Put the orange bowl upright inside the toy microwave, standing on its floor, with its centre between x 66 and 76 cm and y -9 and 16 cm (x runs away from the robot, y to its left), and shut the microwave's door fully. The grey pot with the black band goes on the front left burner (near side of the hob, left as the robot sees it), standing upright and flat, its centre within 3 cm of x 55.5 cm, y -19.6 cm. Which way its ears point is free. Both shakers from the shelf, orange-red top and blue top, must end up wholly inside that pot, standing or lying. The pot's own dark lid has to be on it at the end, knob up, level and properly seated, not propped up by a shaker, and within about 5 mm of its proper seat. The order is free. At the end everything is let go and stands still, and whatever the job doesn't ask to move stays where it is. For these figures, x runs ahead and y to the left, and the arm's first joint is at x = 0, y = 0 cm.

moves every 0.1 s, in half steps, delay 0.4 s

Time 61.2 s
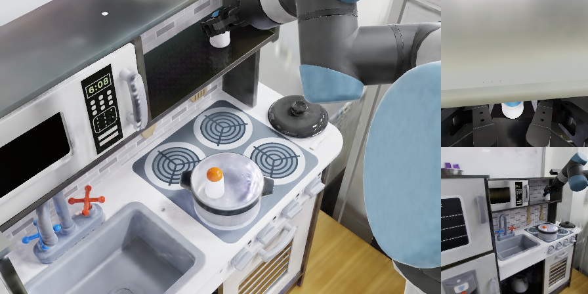C547 R500634440447564556573500569048

R500500500500500500471
R500502500500500500471
hold
R506494494
R513488485
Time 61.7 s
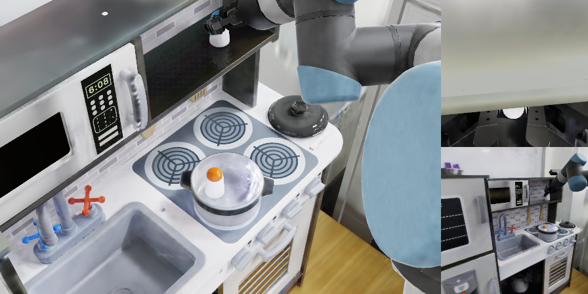C547 R499634440447564556573500569029

R519482481
R519482479
R519480479
R519480479
R519480481
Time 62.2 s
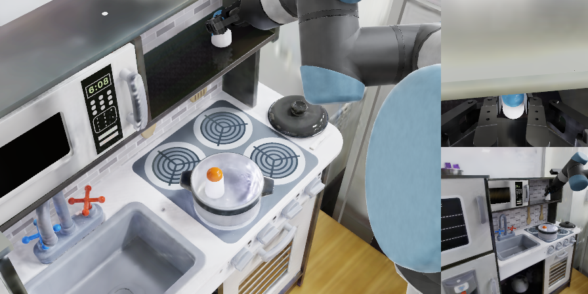C547 R501633438448564556573500568029

R519480479
R519480479
R519480479
R519480479
R519480479
